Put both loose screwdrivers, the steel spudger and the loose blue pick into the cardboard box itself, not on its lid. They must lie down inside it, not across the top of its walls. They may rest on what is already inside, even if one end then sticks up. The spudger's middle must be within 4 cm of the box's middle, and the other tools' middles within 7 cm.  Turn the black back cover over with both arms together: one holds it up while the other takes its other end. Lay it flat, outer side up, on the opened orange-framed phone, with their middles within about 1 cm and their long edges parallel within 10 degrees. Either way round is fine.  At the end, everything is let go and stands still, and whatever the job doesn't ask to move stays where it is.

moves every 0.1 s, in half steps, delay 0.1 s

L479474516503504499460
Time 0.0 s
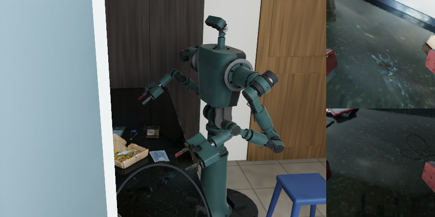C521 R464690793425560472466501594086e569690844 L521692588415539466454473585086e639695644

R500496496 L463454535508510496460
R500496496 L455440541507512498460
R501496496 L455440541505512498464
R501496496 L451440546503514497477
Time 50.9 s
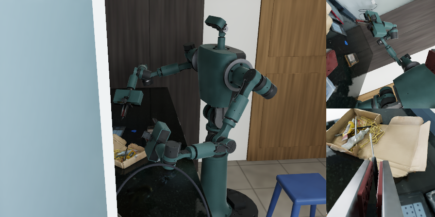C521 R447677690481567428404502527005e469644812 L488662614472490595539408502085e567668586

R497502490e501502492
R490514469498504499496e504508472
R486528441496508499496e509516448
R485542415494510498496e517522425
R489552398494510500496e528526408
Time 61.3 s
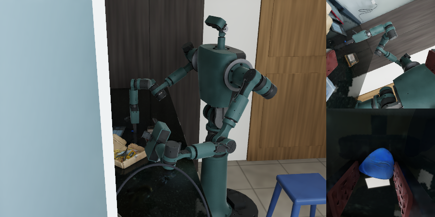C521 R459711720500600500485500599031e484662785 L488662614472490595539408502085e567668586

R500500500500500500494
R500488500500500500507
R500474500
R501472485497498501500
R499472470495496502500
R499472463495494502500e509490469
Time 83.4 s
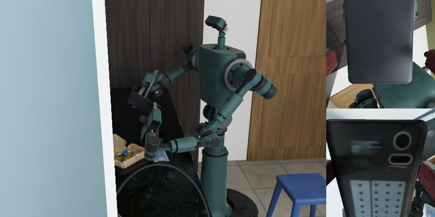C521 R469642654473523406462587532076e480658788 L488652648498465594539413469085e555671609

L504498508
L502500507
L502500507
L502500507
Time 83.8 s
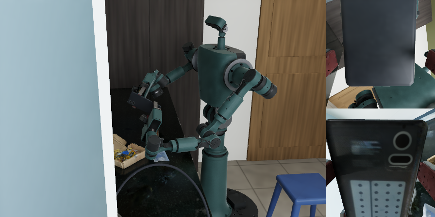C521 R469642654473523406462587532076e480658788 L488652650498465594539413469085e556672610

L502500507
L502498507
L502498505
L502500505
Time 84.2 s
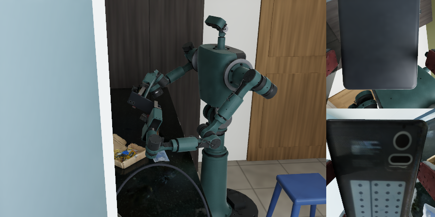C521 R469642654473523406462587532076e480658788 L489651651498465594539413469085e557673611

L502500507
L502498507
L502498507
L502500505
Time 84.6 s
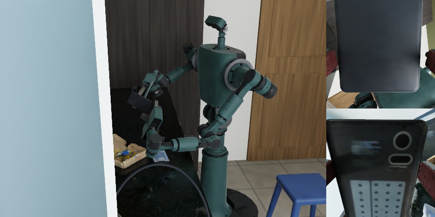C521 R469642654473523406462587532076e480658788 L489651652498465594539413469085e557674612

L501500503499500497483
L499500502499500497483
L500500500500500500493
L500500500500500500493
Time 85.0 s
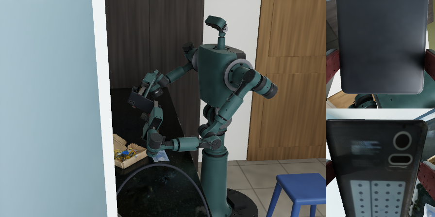C521 R470642654474522406463587531076e480658788 L489651653497466594538413469076e558675613

L500500500500500500493
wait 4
R500500500500500500514
R500500500500500500510
R500500500500500500505
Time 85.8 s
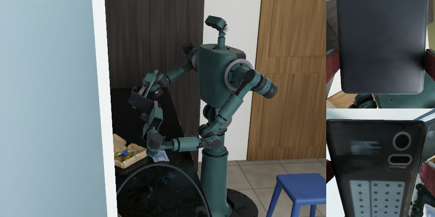C521 R469642654473522406462587532083e480658788 L489651653497466594538413469076e558675613

R503500499
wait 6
R477482534492504488500e498514527
R427442614473510464500e496540590
R394412680460516453500e502554637
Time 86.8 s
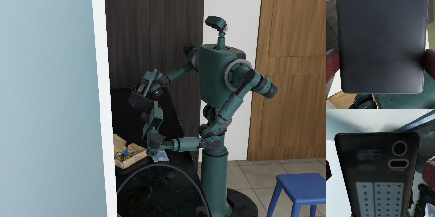C521 R466638661473519406469591527086e480660792 L489651653497466594538413469076e558675613

R414426660468514467500e508540616
R464468574485506488500e506516551
R495494513
hold
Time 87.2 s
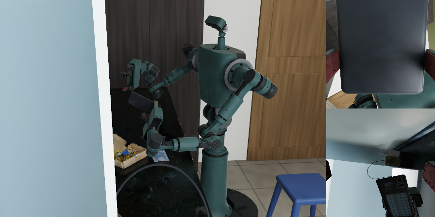C521 R452626685469507405488599512086e481667811 L489651653497466594538413469076e558675613

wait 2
L499506508497502501490e497498501
L500518534489506502490e494496504
L501538565475510504504e489494511
L505558589463514508500e483490517
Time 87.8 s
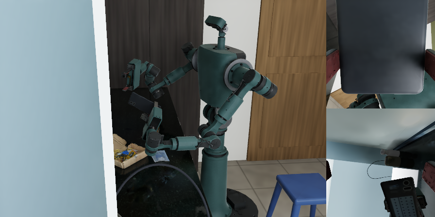C521 R452627685469507405489599511086e481667811 L489655658500472596537411474075e556674614

L511574607454518515490e478486519
L515590613447524521490e472482524
L521602610441528527504e468478529
L523606598436530534500e468478533
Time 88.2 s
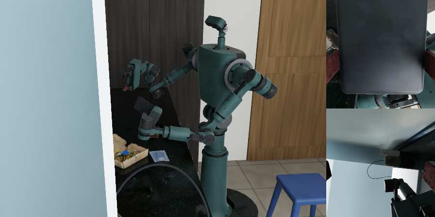C521 R452627685469507405489599511086e481667811 L492672680516509598547412500075e552671618

L520606582437532543490e470476536
L511600566438536552490e471474538
L501588549439538554504e470472540
L489570536445538556500e473472539
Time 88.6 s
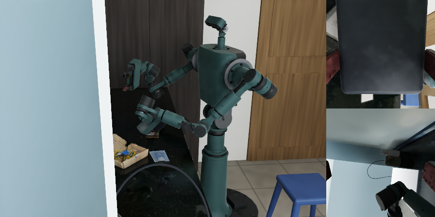C521 R452627685469507405489599511086e481667811 L495695696527559576576438521075e545666626

L477552528451538556490e477474538
L470534523456536554490e480476535
L469518520462532550504e484478532
L472506517472528541500e488482526
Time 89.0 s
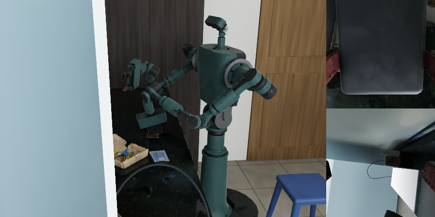C521 R452627685469507405489599511086e481667811 L490705701513589543597481512075e541661633

L478500513480522531490e492486521
L485498507489512519490e495492513
L494498504495504507504e498496506
hold
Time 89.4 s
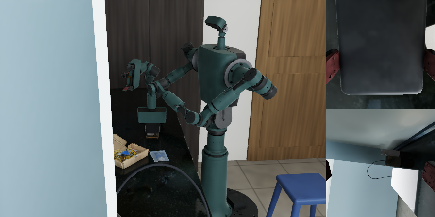C521 R452627685469507405489599511086e481667811 L486705704500595531600501500075e539659637

L500500500500500500490
hold
L500500500500500500504
L500502500
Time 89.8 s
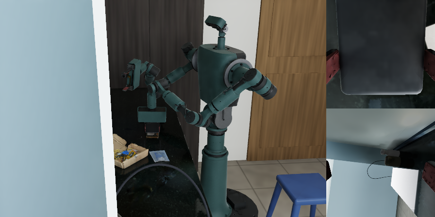C521 R452627685469507405489599511086e481667811 L486704704499595531600501499075e539658637

L500506500500500500490
L500506500
L500506500500500500504e514520526
L500508500e516522532
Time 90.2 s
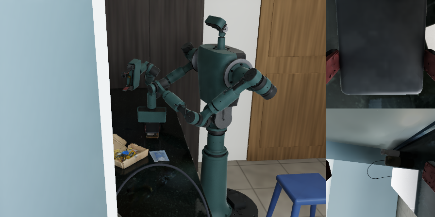C521 R452627685469507405489599511086e481667811 L485705704499595531600502499075e539659637

L503508503501500498490
L500506500
L500506500500500500504
L500506500e510514519
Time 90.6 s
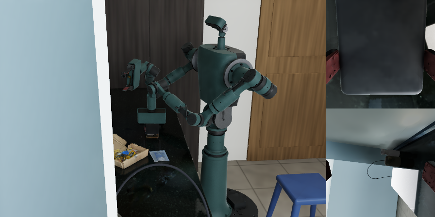C521 R452627685469507405489599511086e481667811 L485706704499595530600501499075e542662641

L500506500500502500490e513514522
L503508503
L502506501500500500504
L500506500
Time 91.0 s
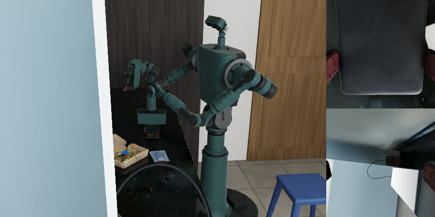C521 R452627685469507405489599511086e481667811 L485708704499595530600501499075e543663644

L500508500500500500490
L500506500e508508514
L500504500500500500504e509510516
L501506503
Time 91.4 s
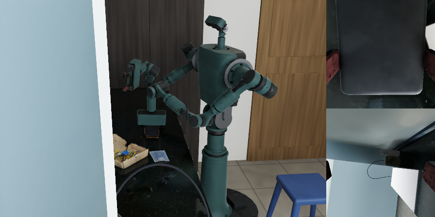C521 R452627685469507405489599511086e481667811 L485709704499595530600502499075e544664645

L502506501500500500490
L500504500
L500504500500500500504
L500506500
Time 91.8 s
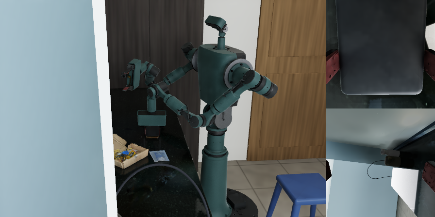C521 R452627685469507405489599511086e481667811 L485710704499595530600501499075e545665646

L500506500500500500490
L500506500e507506511
L500506500500502500504e508506514
L502504501
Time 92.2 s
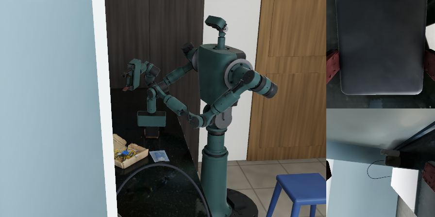C521 R452627685469507405489599511086e481667811 L485711704499595530600502499075e545666646

L500504500500500500490
L500506500
L500506500500500500504
L500500500
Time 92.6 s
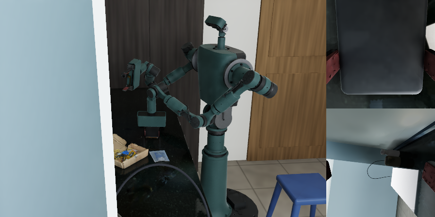C521 R452627685469507405489599511086e481667811 L485711704499595531600502498075e546666647

L500500500500500500490
hold
L500502500500500500504
L500500500500500500507
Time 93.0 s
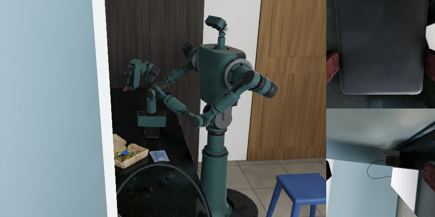C521 R452627685469507405489599511086e481667811 L485711704499595531600502498075e546666647

hold
L501500498500500500514
L500500500500500500510
L500500500500500500505
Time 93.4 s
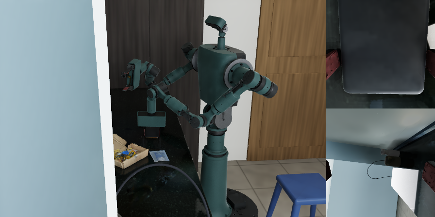C521 R452627685469507405489599511086e481667811 L485711704498595531600502499083e546666647

hold
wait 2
L500480500
L500458500
L524436488
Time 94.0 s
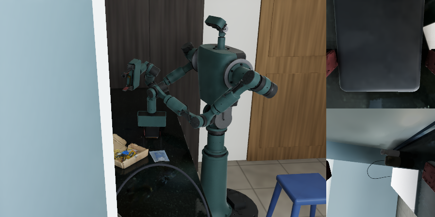C521 R452627685469507405489599511086e481667811 L485709704500595530600501498085e546666647

L549420478
L557418472
L559420473
L533454485
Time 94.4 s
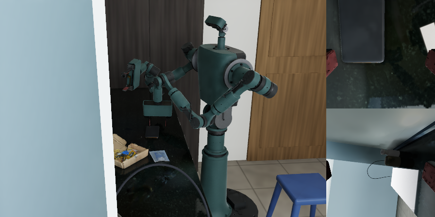C521 R452627685469507405489599511086e481667811 L495692700499595530600502498085e546666646

L508488496
hold
hold
hold
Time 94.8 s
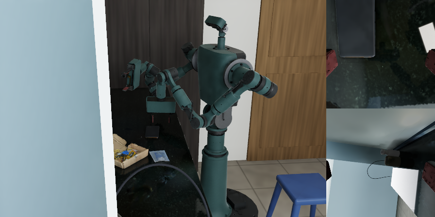C521 R452627685469507405489599511086e481667811 L498688699499595531600502498085e546666646

hold
hold
hold
hold
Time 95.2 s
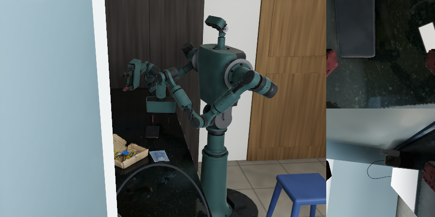C521 R452627685469507405489599511086e481667811 L498688699499595531600502498085e546666646

hold
hold
hold
hold
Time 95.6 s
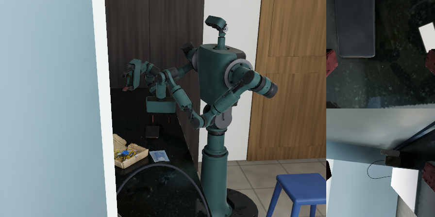C521 R452627685469507405489599511086e481667811 L498688699499595531600502498085e546666646

hold
hold
hold
hold
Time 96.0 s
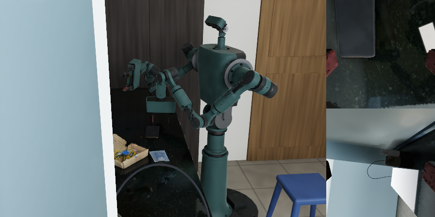C521 R452627685469507405489599511086e481667811 L498688699499595531600502498085e546666646

done
